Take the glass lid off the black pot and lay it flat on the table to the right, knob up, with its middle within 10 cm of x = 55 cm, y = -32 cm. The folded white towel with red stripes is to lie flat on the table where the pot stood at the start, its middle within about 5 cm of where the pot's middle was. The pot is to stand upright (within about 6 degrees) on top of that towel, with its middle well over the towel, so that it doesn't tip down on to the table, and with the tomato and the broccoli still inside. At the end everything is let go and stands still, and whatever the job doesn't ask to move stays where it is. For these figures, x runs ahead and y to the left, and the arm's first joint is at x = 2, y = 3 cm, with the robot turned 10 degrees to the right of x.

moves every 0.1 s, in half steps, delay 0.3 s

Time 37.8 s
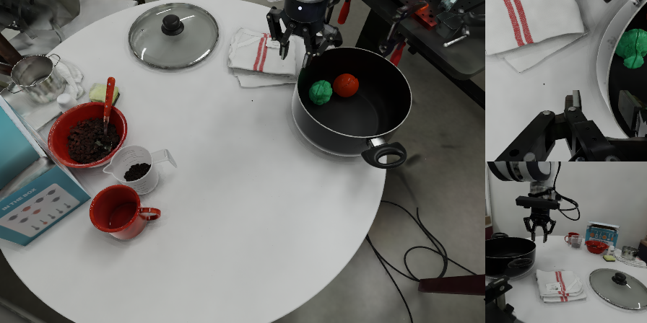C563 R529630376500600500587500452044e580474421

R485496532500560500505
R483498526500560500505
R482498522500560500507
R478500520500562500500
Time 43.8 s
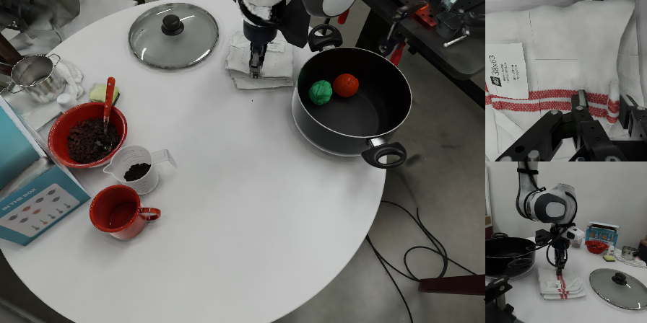C563 R512661395500600501479500402033e561498412

R502510496
R502510498
R502510498
R502510498
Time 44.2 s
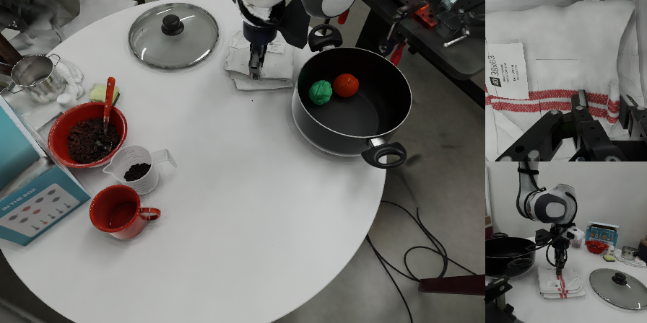C563 R512661394500600500479500402033e561498412

R499496490
R494482485
R492470479
R492458477
R498460482
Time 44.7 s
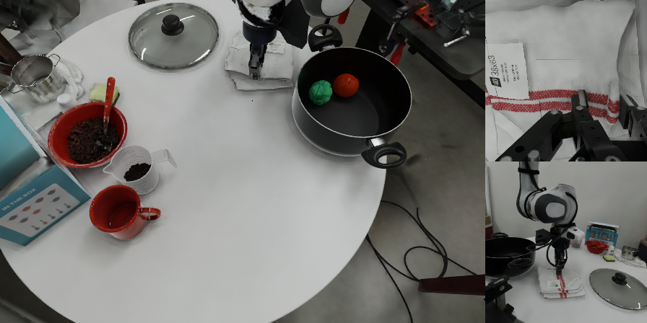C563 R512661394500600499479499402033e561498413

R503464490
R506470499
R506476503504504496490
R509478505504504496490
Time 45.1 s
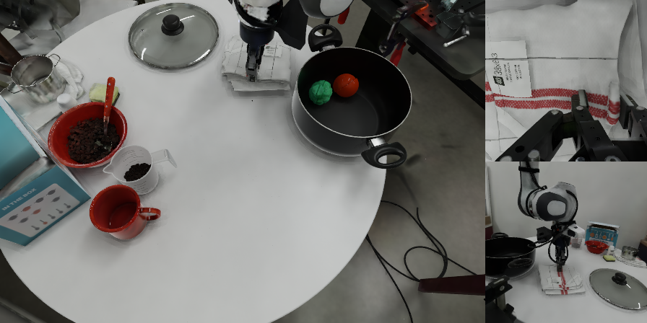C563 R510660391499600498480498402032e561498412

R507480505504504498470
R506484503502502500470
R506490503502502500470
R507496505
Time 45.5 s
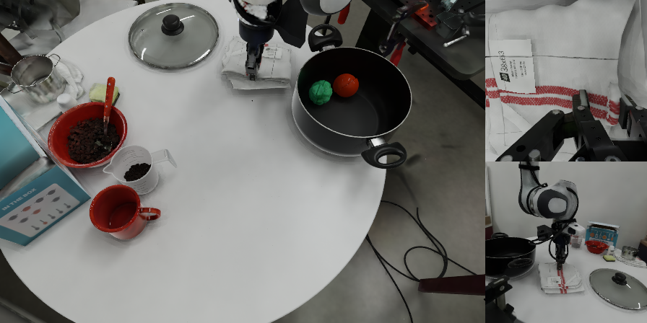C563 R510658391500600499480499402031e563496412

R505500506
R502502504
hold
hold
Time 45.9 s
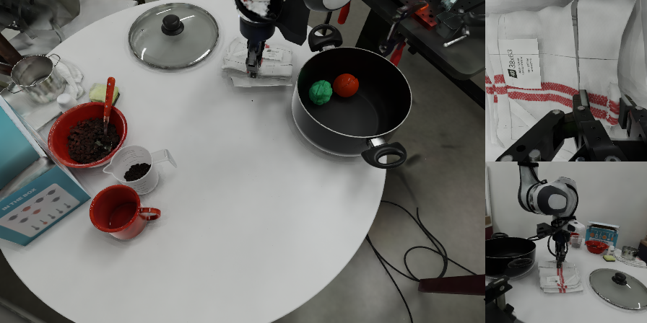C563 R511656391500600500478500402030e564494412

R496502498
R496502498
R496502498
R496502498
R496502498
R496502498
R496502498
R496502498
R496502498
R496502498
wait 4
